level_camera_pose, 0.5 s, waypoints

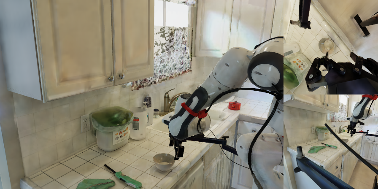R 161 583 1059, -11 95 30, 18 32 -93, 88. Camera 736, 0 25 97, 100 0 0
R540646515489595530518532407088

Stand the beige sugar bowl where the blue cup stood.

R538640511485594529518532407088
